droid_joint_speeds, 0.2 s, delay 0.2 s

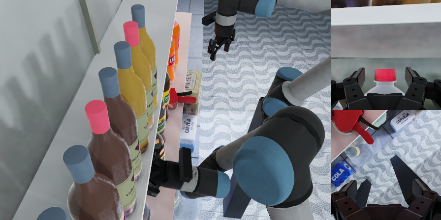R joints -204 -117 117 -89 -91 17, 322 -348 308, -1 -1 -100, -64 -77 2, 85. L joints -218 -57 121 -272 -49 19, 592 257 352, 93 10 36, 10 -99 0, 62. Camera 447 626 982, 8 -68 -73, -99 -11 0

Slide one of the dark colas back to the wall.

[0.00, 0.00, 0.00, 0.00, 0.00, 0.00, 0.00, 0.00, 0.00, 0.00, 0.00, 0.00, 0.00, 0.74]
